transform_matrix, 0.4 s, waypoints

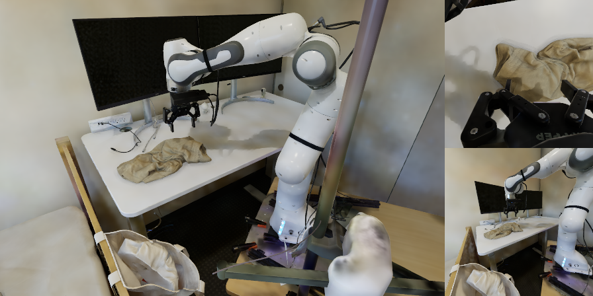R 472 -14 155, -2 1 -100, 60 80 0, 88. Camera -54 761 609, 35 -79 -51, -91 -41 0
matrix: -0.797 0.603 -0.017 0.472 0.603 0.797 0.008 -0.014 0.018 -0.003 -1.000 0.155; gripper: 0.088

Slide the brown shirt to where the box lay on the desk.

matrix: -0.759 0.652 -0.001 0.488 0.652 0.759 -0.002 -0.039 -0.001 -0.002 -1.000 0.151
